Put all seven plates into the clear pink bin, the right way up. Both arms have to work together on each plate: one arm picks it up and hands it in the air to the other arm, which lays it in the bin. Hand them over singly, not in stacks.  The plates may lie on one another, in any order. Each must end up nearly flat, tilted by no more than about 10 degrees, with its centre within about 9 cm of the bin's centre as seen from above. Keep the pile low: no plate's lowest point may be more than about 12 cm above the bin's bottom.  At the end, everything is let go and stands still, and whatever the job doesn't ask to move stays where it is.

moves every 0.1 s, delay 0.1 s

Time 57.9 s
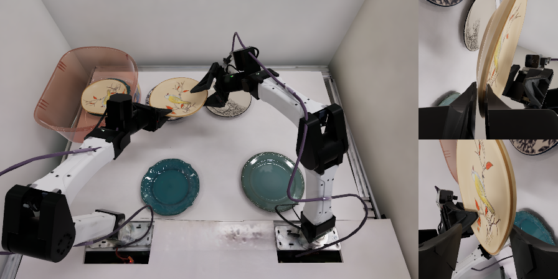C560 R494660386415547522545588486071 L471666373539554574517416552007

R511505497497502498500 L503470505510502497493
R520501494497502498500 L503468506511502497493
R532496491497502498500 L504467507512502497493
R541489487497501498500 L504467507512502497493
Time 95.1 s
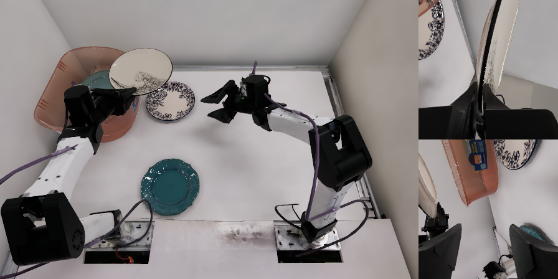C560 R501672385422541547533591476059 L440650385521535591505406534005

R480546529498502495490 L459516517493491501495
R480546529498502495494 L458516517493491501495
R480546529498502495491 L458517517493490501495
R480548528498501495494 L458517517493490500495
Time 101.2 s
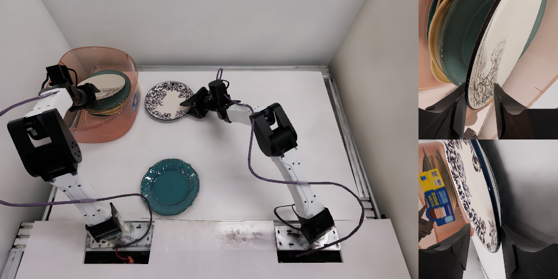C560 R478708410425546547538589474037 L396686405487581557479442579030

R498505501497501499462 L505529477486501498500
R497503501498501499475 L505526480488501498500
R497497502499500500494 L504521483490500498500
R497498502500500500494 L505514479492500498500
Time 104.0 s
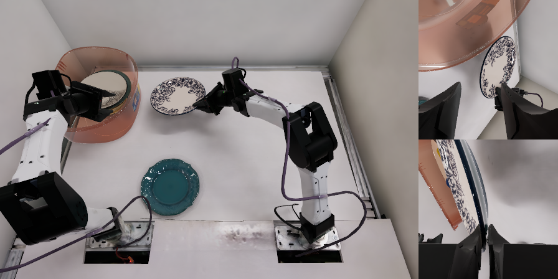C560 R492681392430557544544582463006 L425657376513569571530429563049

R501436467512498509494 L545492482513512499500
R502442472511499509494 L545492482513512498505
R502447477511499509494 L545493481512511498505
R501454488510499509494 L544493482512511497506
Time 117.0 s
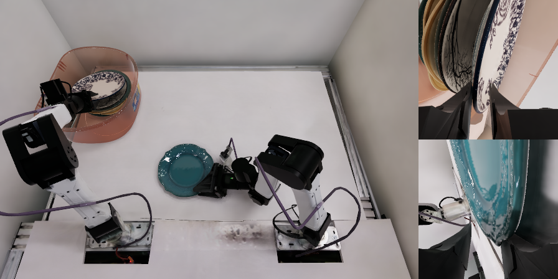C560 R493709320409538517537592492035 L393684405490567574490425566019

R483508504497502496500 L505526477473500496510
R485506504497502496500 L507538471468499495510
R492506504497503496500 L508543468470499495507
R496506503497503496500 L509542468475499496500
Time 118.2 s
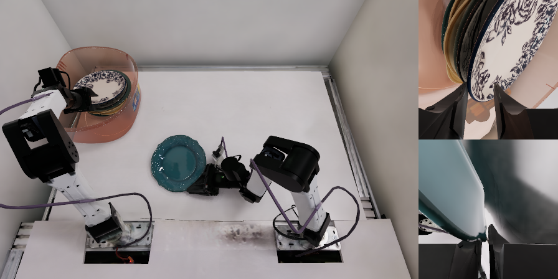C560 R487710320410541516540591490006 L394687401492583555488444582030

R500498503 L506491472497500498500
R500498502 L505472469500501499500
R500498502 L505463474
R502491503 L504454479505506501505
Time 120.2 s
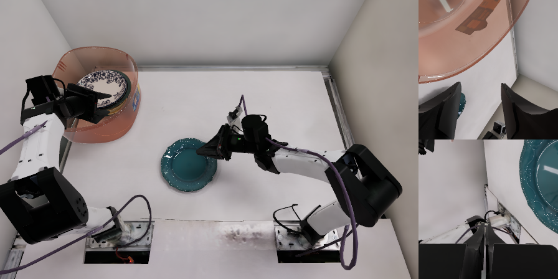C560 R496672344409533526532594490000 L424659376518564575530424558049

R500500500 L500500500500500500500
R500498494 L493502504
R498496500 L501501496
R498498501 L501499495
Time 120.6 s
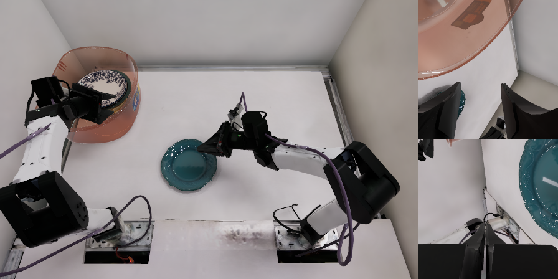C560 R497673343410535526533594489000 L423659377518564575531424558049

R498497501 L501499495
R498497501 L501498495
R503505503500495501514 L509498492503501500500
R509512505500492500508 L516497489505503500500
R516524507499487498513 L527495486508505499500
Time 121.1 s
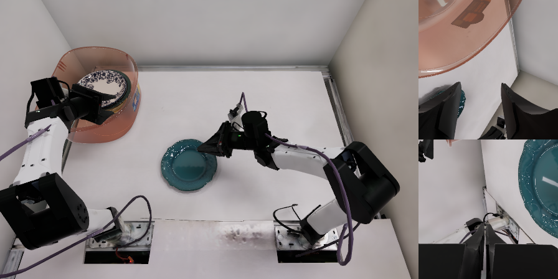C560 R497673344410535526533594489005 L424659376518564575531424558049

R520533504498483496500 L532491487511507499500
R522539500498479495514 L536489487513508498505
R524540496498476495510 L538488488514508498505
R524540494498475495515 L540487489514508497505
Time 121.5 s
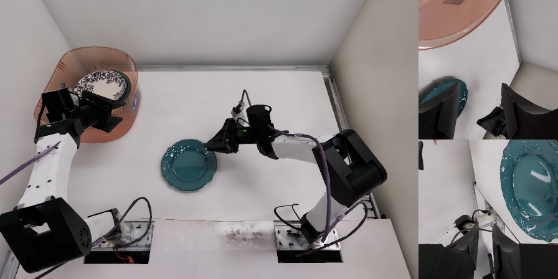C560 R504682349410540517539592491018 L434659370522559578536421549051

R525539492498475496509 L540487489514508496500
R522535489497477497511 L539487489514507496500
R520529486496480498506 L535488490514506496500
R514520484496484499500 L524489495511503496500
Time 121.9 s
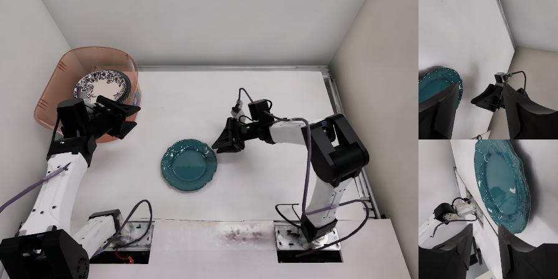C560 R510693353411546501546589499033 L448657364532549581539415536054

R508510484496489501500 L519490498509502497500
R504504485496492502500 L516492500508501497500
R502502487495494503500 L517495498507501498500
R501501490495496503500 L516495497506501498500
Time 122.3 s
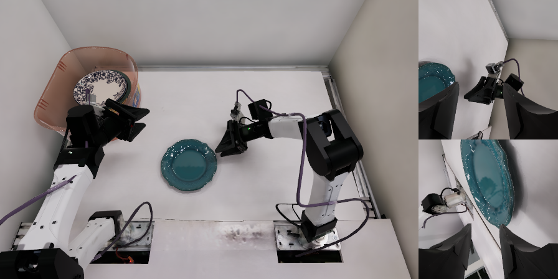C560 R513697351413549493549587504034 L456656361537542583540412526054

R500500491495496503500 L509494500505500498500
R500501493496498503500 L507494502505499498505
R500501495497498502500 L506496502504499498505
R500500498 L508498501504500498500
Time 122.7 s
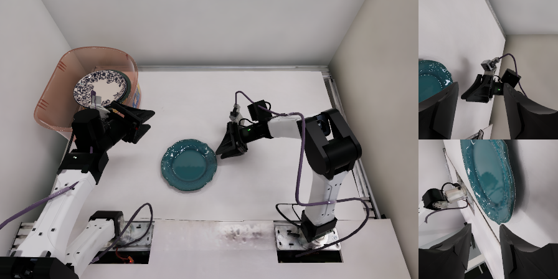C560 R513697349412546489546589502034 L459656359538539584540411523059

L508496500504500497500
L508496501504500497500
L507496501504500497500
L504495502503500498500
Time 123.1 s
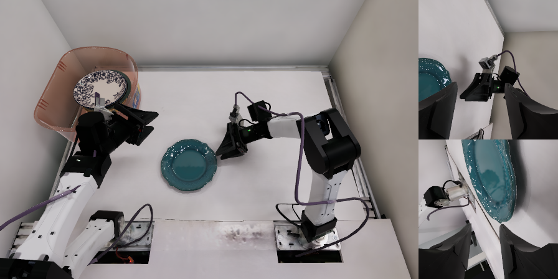C560 R513697348412545488546589502034 L461656358540537584540411520059

L501496503502499498500
L500496503
L500496503
L500496503
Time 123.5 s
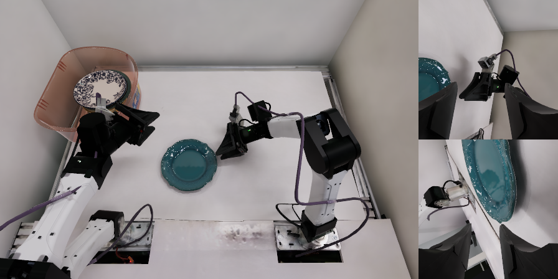C560 R513697348412545488546589502034 L462655358540536584540410520059

L501496503
L501498502
hold
hold
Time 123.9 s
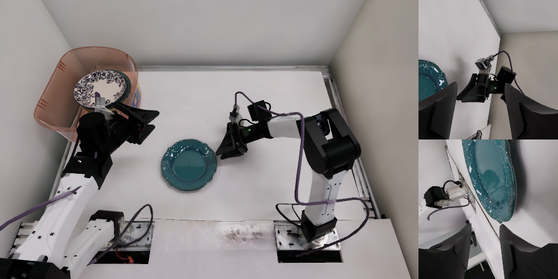C560 R513697348412545488546589502034 L462654359540534585538409518059

L500502500
L500502500
L500502500
L500502500
L500502500
L500502500
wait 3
R500508500
R499517499500501499500
R499528499
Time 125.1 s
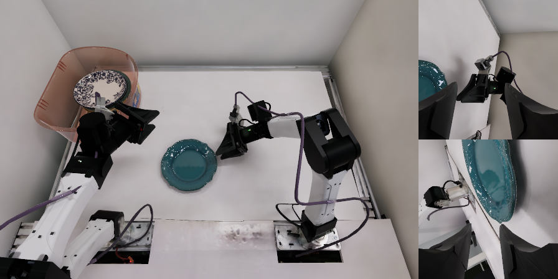C560 R513698349412545488546589502034 L462654359540534585538409518059

R499536498500502499500
R499541495
R498541495500502498500
R494527497
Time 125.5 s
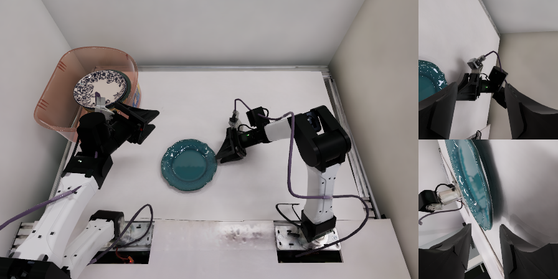C560 R513709348412546489547588500034 L462654359540534585538409518059

R492515498
R487513497502502498500
R483514494501502497500
R480515492500502496500
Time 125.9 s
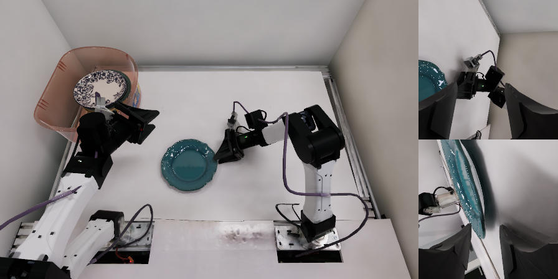C560 R510709350411544491544590502034 L462654359540534585538409518059

R480515491499502496500
R483513491498502496500
R486511493498502495500
R491511494498502495500
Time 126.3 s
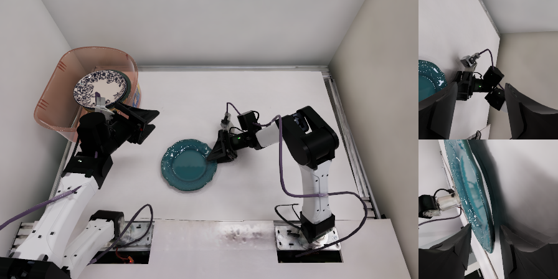C560 R504709348410543490543590503034 L462654359540534585538409519059

R495511495498502495500
R498511496498502496500
R499511497499502496500
R499508497499502496465
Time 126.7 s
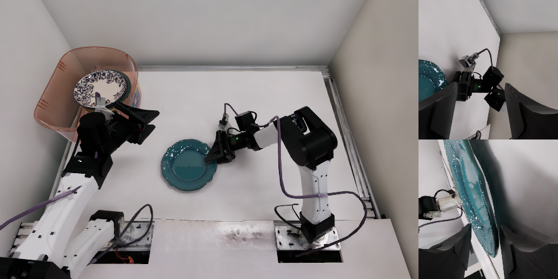C560 R503709348411544490544590502034 L462654359540534585538409519059

R498504497499502496465
R499502496499501497477
R499500495499501498494
R499501495499501498494
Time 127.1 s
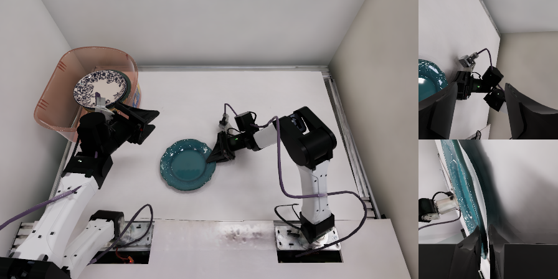C560 R503710348411545491545589502006 L462654359540534585538409519059

R499501495498501498494
R499501495
R499501495
R502491496499501499494
R505482497499501500494
R510465498499501503494
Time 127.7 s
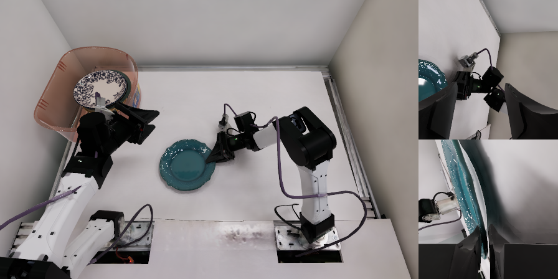C560 R503710348412546491546589502006 L462654359540534585538409519059

R514450501498501505494
R516435503498501508494
R516422506500500513495
R510430506502498514495
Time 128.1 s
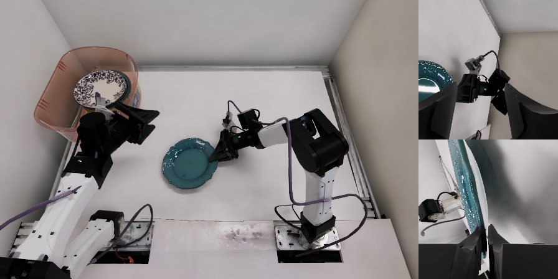C560 R506703347413549493549587497005 L462654359540534585538409519059

R504445502502496514495
R499460497501494513495
R497467496500493513495
R496467497501493513495
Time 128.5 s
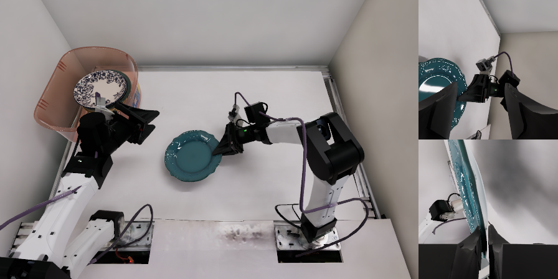C560 R509696349413548497549587495005 L462654359540534585538409519059

R496466498502493514495
R496467498503493513495
R496469498503493513495
R496472499504493511495
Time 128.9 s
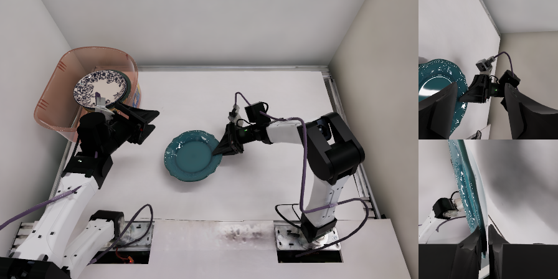C560 R509694349411546496546589495005 L462654359540534585538409519059

R496478498503494509495
R498488495501495506495
R499496494499497504495
R501501495498498501495
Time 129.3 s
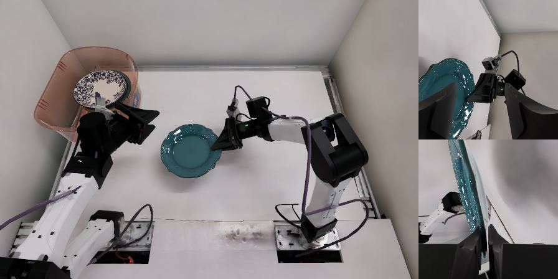C560 R507686350408538493538593500005 L462655359540534585538409519059

R501504496
R501506497
R501506498
R501506498
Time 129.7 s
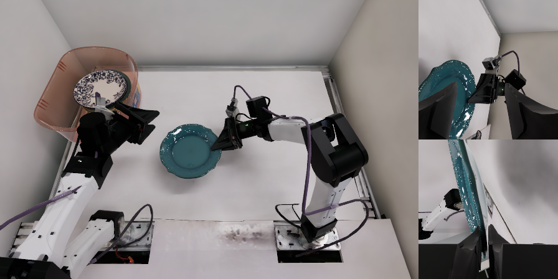C560 R507686349407537492537593501005 L462655359540534585538409519059

R501506498
R501506498
R501506498
R501505498
R501505499
R501505499
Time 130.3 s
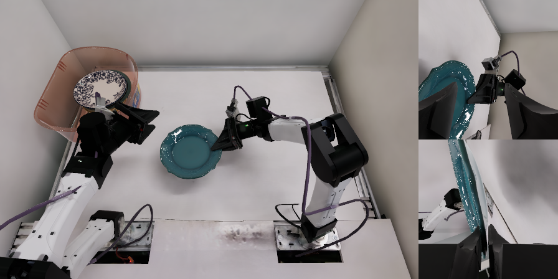C560 R507686349407537492537593500005 L462655359540534585538409519059

R501504500
R500503500
R500503501
R500502501
R500491507501502501495
R501480514500504502495
R498470525500507503495
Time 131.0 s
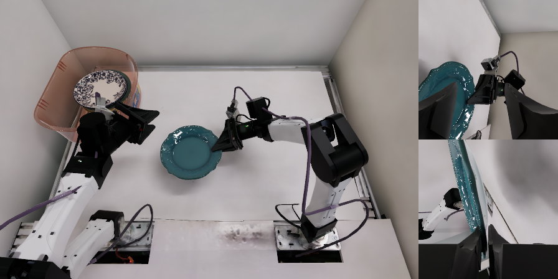C560 R508686349408537492537593499005 L462655359540534585538409519059

R495461537501510504495
R490458546503512504495
R486461550503514504495
R485467552503515503495
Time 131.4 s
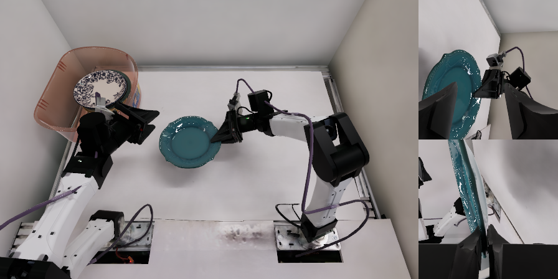C560 R507680356407536498536593494005 L462655359540534585538409519059

R484472553503515502495
R482474555503515501495
R482476553502515501495
R486479542503513501495
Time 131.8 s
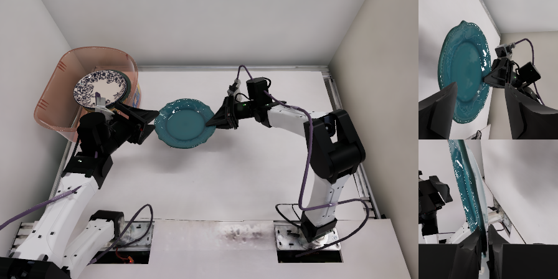C560 R502673370407535509534594491005 L462655359540534585538409519059

R485475539503512501495
R484471540503512501495
R481466541504512501495
R481465537504511501495
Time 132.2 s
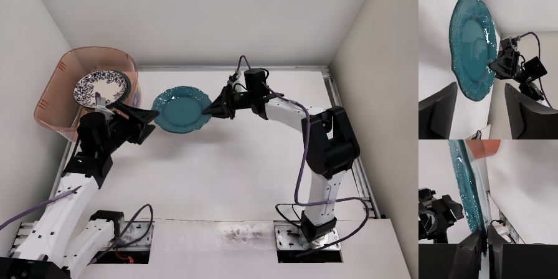C560 R500669378408535516533593488005 L462655359540534585538409519059

R486475525503509501495
R490484517502507501495
R493491513502505501495
R495492513502505501495
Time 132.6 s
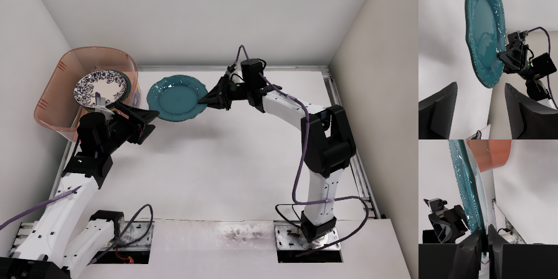C560 R497663382409535521533594486005 L462655359540534585538409519059

R495491513504504501495
R495489512504504501495
R495488511505503501495
R496488509505502502495
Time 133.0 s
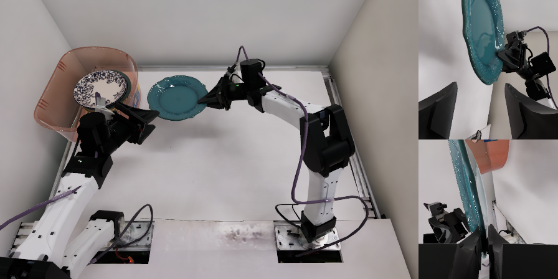C560 R496664384409536523533593484005 L462655359540534585538409519059

R497491505504501502495
R498496503503501501495
R499498502
hold
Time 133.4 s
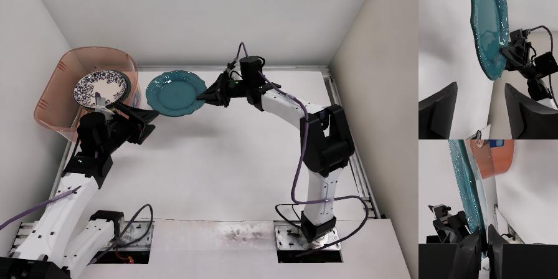C560 R496662385410534525532594486005 L462655359540534585538409519059

hold
hold
hold
hold
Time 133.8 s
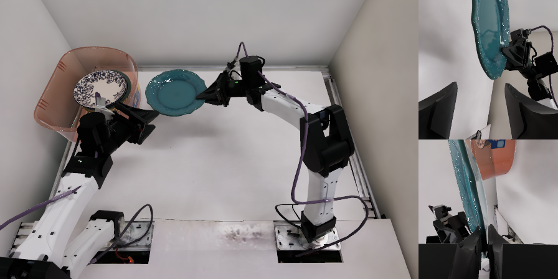C560 R495661386409534526532594487005 L462655359540534585538409519059

hold
L504502507498498498500
L507504513496497495500
L511505520494495492500
L510500526494494490500
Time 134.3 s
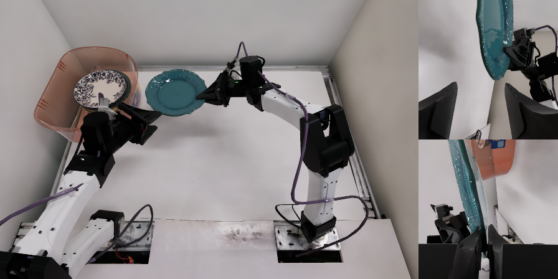C560 R495661386409534526532594487005 L464659361541539582537410525059

L510494529497493488500
L509487531500492487500
L509485530502493487500
L508484528502493487500
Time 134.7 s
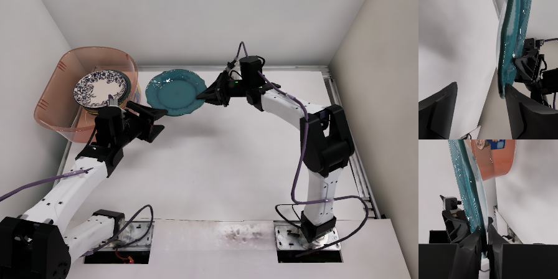C560 R495661386410534526532594488005 L467664366540544581529411534059

L505480522504495490500
L503477516506496492500
L501477510506497495460
L501478508506498496460
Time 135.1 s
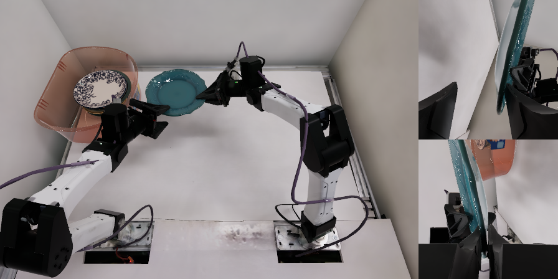C560 R495661386410534526532594488005 L469664371539543581522410537054

L501481507505499497460
L499489504502499498478
L499491503502499498483
L499496501501499499494
